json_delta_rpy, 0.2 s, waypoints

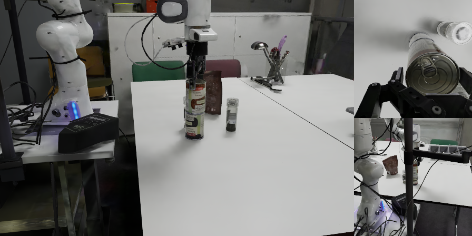R 467 -193 198, 1 0 -100, 50 87 0, 87. Camera 246 -1190 465, 14 92 -36, 99 -15 -1

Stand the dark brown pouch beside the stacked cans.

{"arm": {"position": {"x": -2.3, "y": 20.1, "z": 48.4}, "rotation": {"roll": 0.1, "pitch": 0.5, "yaw": -1.4}}}
